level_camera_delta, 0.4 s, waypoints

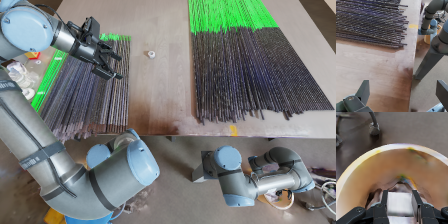R 914 1490 19, 52 78 -33, -54 0 -84, 34. L -185 447 421, 63 77 11, 17 0 -99, 87. Camera 1789, -2 89 46, 100 2 0

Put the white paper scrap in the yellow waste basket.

R499501500500500500536 L500500500500500500501
